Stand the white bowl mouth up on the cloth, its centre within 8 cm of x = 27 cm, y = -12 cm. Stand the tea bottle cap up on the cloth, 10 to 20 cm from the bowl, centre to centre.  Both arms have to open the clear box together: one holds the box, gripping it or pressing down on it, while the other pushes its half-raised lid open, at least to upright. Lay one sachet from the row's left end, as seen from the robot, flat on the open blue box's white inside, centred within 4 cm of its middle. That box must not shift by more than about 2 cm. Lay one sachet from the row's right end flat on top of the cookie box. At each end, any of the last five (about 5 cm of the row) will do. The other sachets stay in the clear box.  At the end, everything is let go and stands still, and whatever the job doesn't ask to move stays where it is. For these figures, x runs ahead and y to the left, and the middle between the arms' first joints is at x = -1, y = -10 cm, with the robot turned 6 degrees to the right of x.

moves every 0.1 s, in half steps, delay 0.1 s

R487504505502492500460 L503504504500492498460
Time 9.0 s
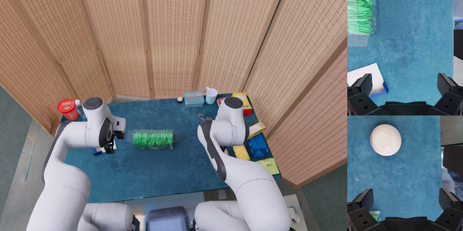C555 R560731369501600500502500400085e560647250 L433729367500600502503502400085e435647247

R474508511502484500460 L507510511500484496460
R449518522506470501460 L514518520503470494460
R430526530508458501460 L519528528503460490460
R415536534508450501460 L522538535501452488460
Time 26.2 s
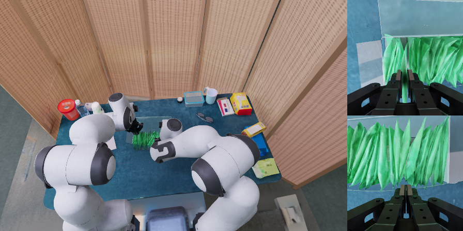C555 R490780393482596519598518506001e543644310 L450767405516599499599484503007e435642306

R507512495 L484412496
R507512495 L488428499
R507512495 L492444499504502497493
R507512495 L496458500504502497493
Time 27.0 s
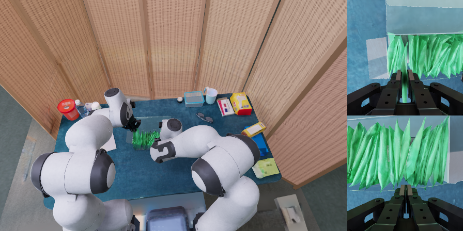C555 R490780393482596519598518506001e543644310 L449759405516599499599484503007e436641301

R507512495 L500476500
R507512495 L502486502
R507512495 L503496504
R507512495 L503504504
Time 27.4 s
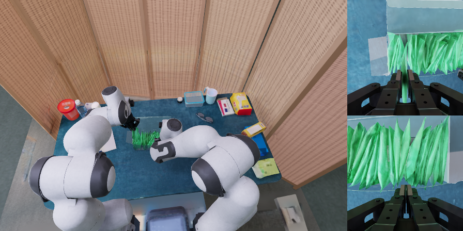C555 R490780393482596519598518506001e543644310 L448756404517599500599483501007e436640298

R507512495 L502506504
R507512495 L500506504
R507512495 L500506504
R507512495 L500506504
R507512495 L502506504
R507512495 L502506504
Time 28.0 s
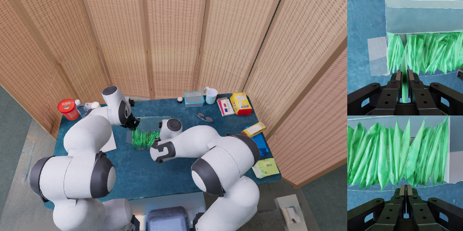C555 R490780393482596519598518506001e543644310 L448756404517599499599483501007e437640298

R507512495 L502504504
R507512495 L501500506
R507512495 L501498506
R507512495 L501498506
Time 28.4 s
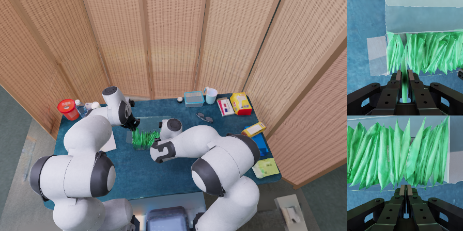C555 R490780393482596519598518506001e543644310 L449756404517599499599483501007e436640299

R507512495 L500500504
R507512495
R507512495
R507512495
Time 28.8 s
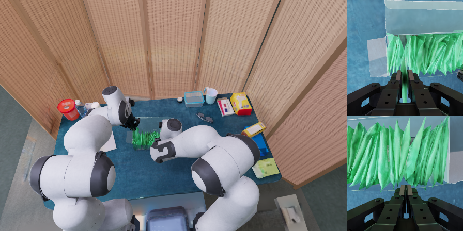C555 R490780393482596519598518506001e543644310 L449756405517599500598483501007e436640299

R507512495
R507512495
R507512495
R507500495498500498540 L485492494497494506493
R506490497498500498540 L471482488495490511493
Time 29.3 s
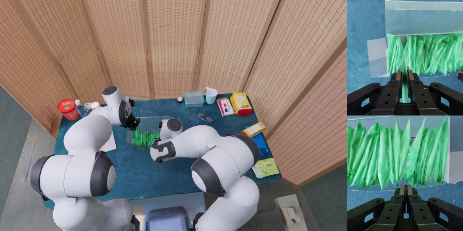C555 R490780393482596519598518506004e543644310 L449756405517599500598483501007e436640299

R508466497496500498540 L444472481489482525493
R512444499496502498540 L421462474484476536493
R536426498493500493540 L410460475479474542493
R560412501491498489532 L412462479479472542493
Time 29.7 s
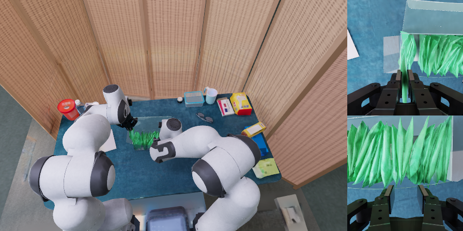C555 R490778392482597517598517507041e545643308 L440754404505600495599496511007e436640299

R560422503493500491523 L433472484484478532493
R578436501493500491514 L443486491484478530493
R591454497493498491505 L444496497482476532493
R590468493493496491500 L448502500482478530493
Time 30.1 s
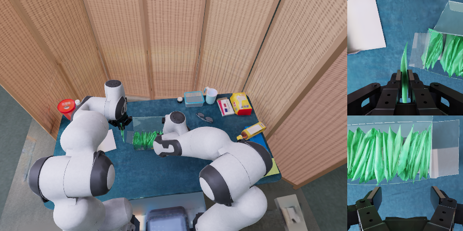C555 R498770393485598514599515507064e550641302 L431751402490599489597512521007e435641300

R598474490495496491500 L446510510482478532493
R604476486495496491500 L444514515480476534493
R592476485497498492500 L450512514482478532493
R599474484497498492500 L451518518482476532493
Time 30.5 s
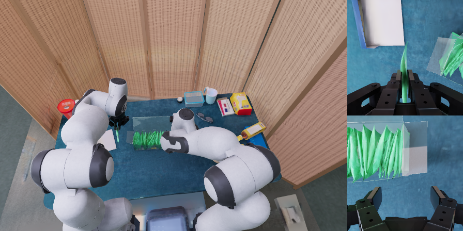C555 R509770393487598511599512507064e553640300 L425753403479596481593525527007e434642306

R601474482495496491500 L449522520482476534493
R593476481495496493500 L455518519484478532493
R597476481497496494500 L457524523484476534493
R601478482497498494500 L455528525482476536493
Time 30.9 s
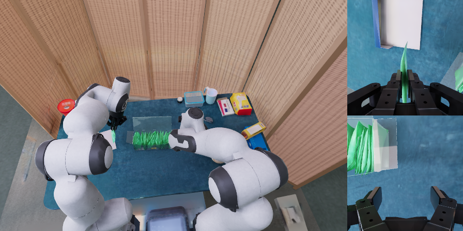C555 R523770393489599509599510508064e556640297 L418758406468590471584541535007e430647317

R591480481497498494500 L459526523484478534493
R595482479495498493500 L457534525484478536493
R599484480495496493500 L454538527483476538493
R589484481495496493500 L457534525484478536493
